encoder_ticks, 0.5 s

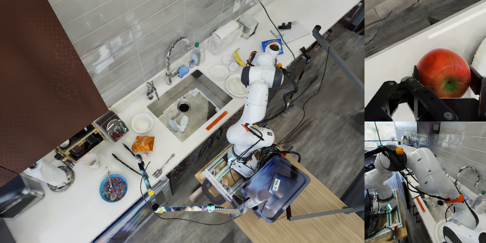R joints -46 42 -17 -97 18 137 -49, 324 -590 213, 0 0 -100, 41 91 0, 66. Camera -145 622 1713, 34 -30 -89, -65 -76 0
1521,2522,1859,941,2247,3607,1490,66

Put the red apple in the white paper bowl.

1530,2465,1841,942,2228,3548,1500,27
